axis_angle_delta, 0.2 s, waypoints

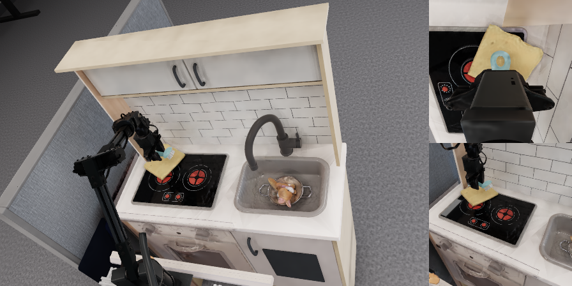R 389 146 55, -1 0 -100, 100 3 -1, 23. Camera -195 -506 853, 56 42 -71, 27 -91 -33

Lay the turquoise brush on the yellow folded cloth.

position: 0.3 1.6 -1.1; rotation: 0.28 0.82 -0.49 1.3; gripper: 0.0
